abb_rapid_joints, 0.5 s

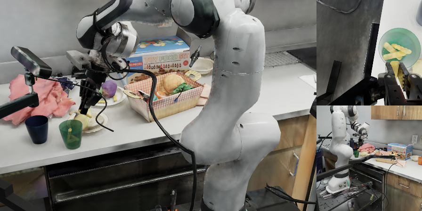R joints 3 0 24 -130 32 130 84, 443 320 340, -12 42 -90, 97 24 -2, 13. Camera -766 389 1016, 84 -23 -49, -26 -97 0
MoveAbsJ [3.1,0.5,24.2,-129.6,32.0,130.2,83.7], vmax, fine, tool0;
g_MoveTo 12.7;

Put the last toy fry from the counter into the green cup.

MoveAbsJ [3.4,2.7,24.5,-128.2,34.0,131.8,81.6], vmax, fine, tool0;
g_MoveTo 0.0;
